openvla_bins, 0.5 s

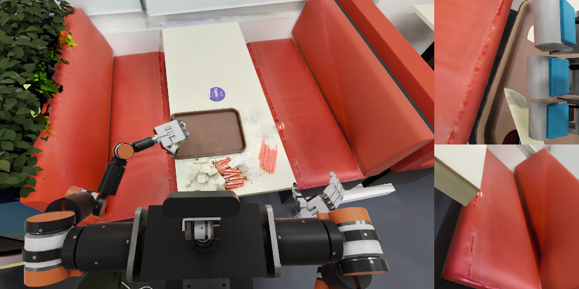R 433 201 1137, -2 -37 93, -100 4 -1, 142, tips -102 -34 149, -164 -200 127, -135 -219 125, -105 -237 123. L -210 3 1220, -31 27 91, 47 -79 39, 0, tips -98 76 128, -78 81 107, -50 90 94, -24 103 81. Camera 1142, 2 -50 -87

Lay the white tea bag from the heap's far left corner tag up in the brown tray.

128 128 128 128 128 128 254 128 128 128 128 128 128 128 128 128 128 128 128 124 97 174 104 82 104 0 128 128 128 128 128 128 128 128 128 128 128 128
